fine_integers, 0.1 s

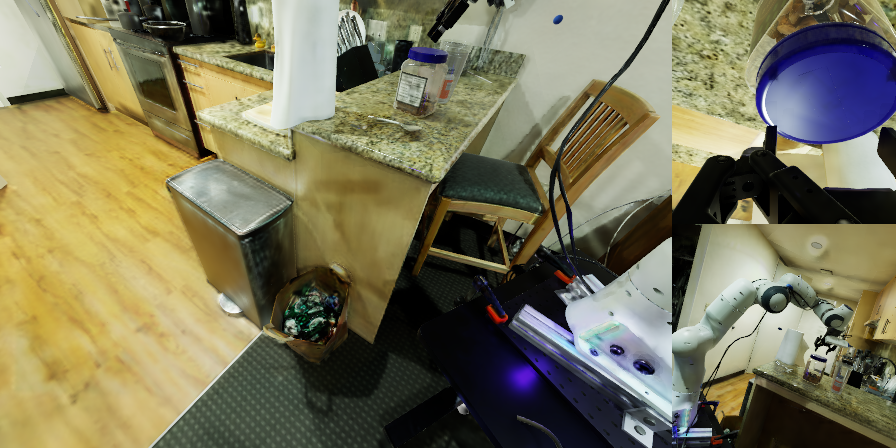R 739 -44 204, 27 42 -86, -84 55 0, 74. Camera 22 617 310, 65 -36 -67, -43 -90 7
73866,-4368,20439,-12598,23390,3464,7374

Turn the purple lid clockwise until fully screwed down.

73820,-4226,20286,-12575,23418,3466,7361
